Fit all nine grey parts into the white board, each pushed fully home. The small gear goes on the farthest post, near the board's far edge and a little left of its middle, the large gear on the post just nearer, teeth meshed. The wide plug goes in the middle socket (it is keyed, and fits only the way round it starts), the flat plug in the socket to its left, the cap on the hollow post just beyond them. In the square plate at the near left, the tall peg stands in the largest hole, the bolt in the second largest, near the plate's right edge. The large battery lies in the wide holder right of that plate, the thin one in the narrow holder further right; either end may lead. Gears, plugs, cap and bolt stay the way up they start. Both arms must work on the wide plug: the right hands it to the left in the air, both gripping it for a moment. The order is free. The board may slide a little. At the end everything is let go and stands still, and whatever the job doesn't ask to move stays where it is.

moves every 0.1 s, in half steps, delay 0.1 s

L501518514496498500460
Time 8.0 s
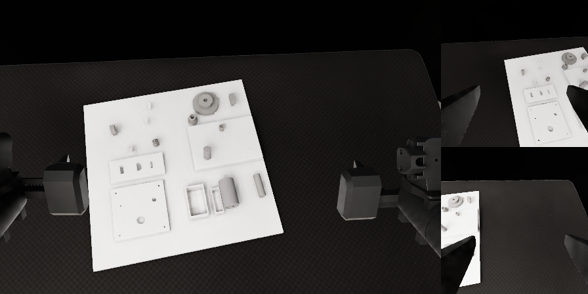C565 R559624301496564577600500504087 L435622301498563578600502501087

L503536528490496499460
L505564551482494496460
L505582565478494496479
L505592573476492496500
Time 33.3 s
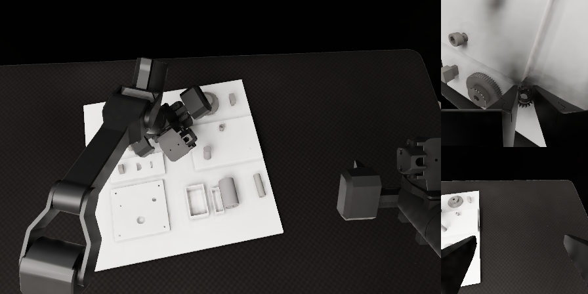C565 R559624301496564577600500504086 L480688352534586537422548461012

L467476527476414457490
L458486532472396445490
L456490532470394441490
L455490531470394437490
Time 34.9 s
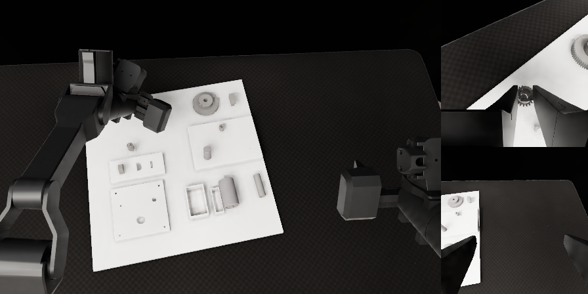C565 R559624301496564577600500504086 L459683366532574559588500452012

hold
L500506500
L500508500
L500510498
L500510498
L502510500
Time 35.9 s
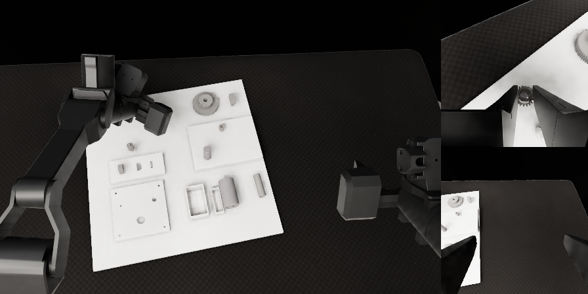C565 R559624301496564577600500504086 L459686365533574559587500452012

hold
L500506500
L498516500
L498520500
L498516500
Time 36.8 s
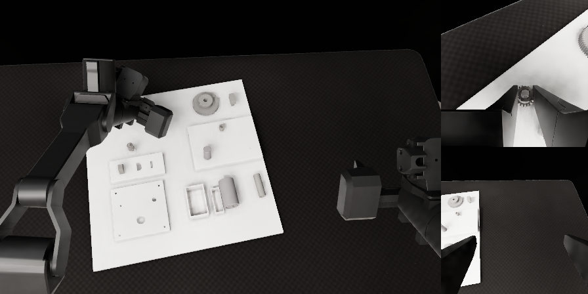C565 R559624301496564577600500504086 L459689366533573560587501452012

L500504498
hold
L500504498
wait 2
L500498500500500500517
L500498500500500500517
L500498500500500500515
L498496502
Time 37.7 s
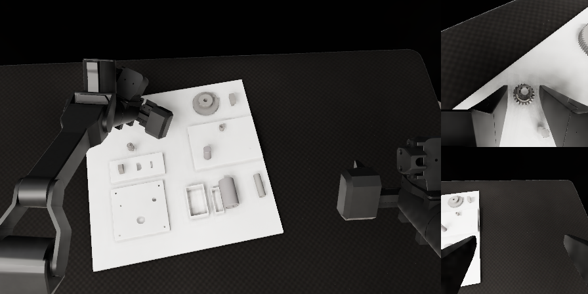C565 R559624301496564577600500504086 L459689365533574559587500452029

L502478502
L508460501
L546456507502492498500
L585462511504486498500
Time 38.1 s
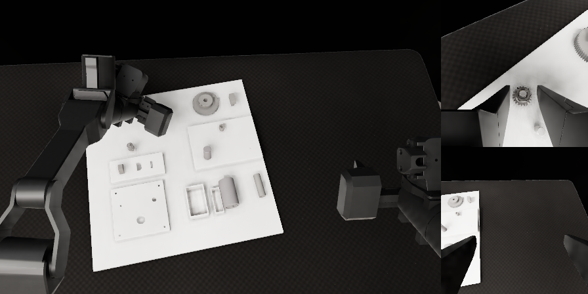C565 R559624301496564577600500504086 L460686365532574559588500452027

L609482511504484498523
L611494514506484497523
L593500514504486496510
L581502510502488498500
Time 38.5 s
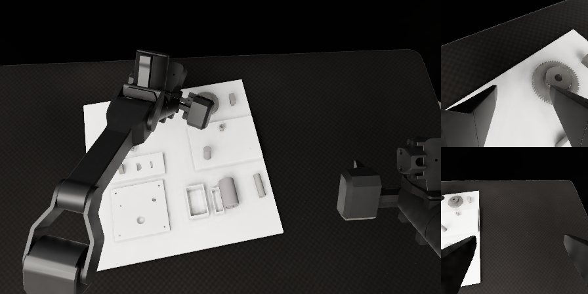C565 R559624301496564577600500504086 L481683367526572564592501461051

L553498510502492498500
L536498506502494498500
L514496503
L504496502
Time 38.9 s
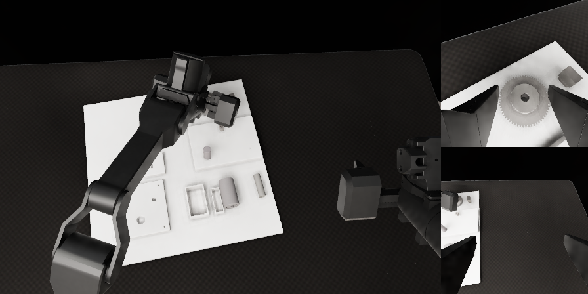C565 R559624301496564577600500504086 L491684368523571566594501466049

L500496502
L500494502
L500496502
L500494502
L500496502
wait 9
L502512498
L502528500
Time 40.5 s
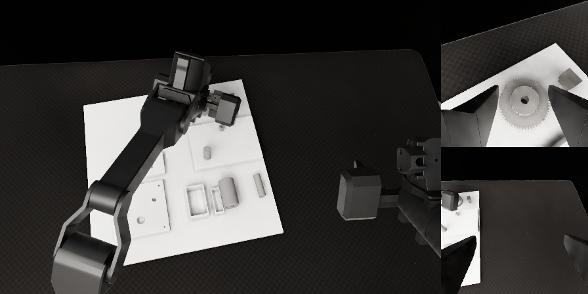C565 R559624301496564577600500504086 L491684369523571567594501466049

L502530500
L500522500
L500510500500500500470
L500502500500500500470
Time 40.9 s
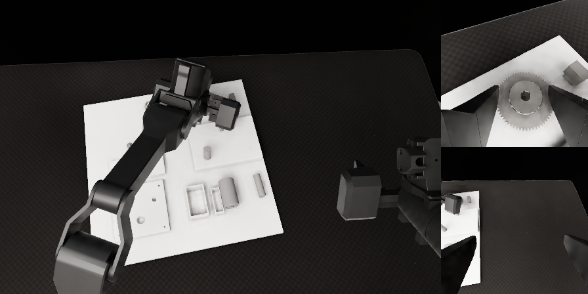C565 R559624301496564577600500504086 L492688369523571567594501466042

L500502498500500500485
L500504498500500500491
L500502500500500500491
L500502500500500500491
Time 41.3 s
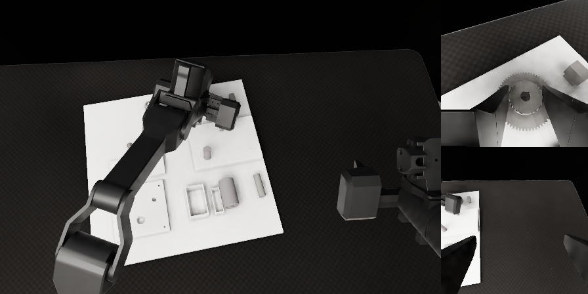C565 R559624301496564577600500504086 L492688369523570567594501467029

hold
hold
hold
hold
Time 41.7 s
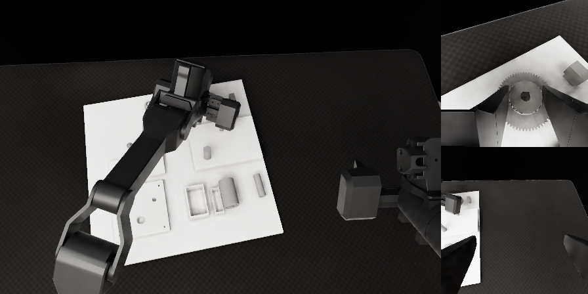C565 R559624301496564577600500504086 L492688369523570567594501467029

L494484495500498500490
L488466495500494500490
L457464486500480500490
L430468477500466500490
L411488471500458500490
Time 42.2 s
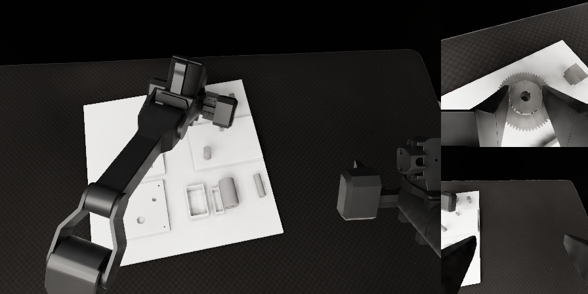C565 R559624301496564577600500504086 L487683366517571568597501475029

L411496471500456498490
L411500471500456498490
L413500469500456500490
L424500474502464500490
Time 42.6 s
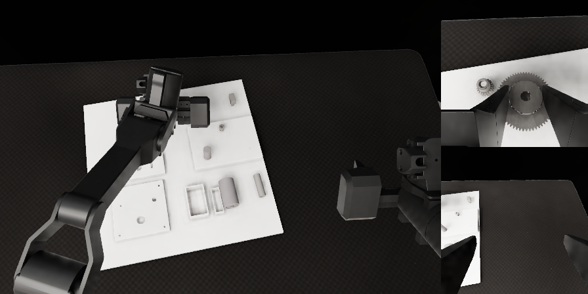C565 R559624301496564577600500504086 L469682360496571570600501505029

L438500477502470500490
L461502486500480500490
L475502493500488500490
L490500499
